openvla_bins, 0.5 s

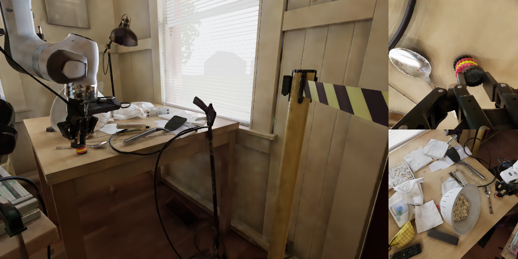R -400 47 712, -24 90 36, -39 25 -89, 30. Camera 283, 0 -96 -28

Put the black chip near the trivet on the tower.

128 128 128 128 128 128 43
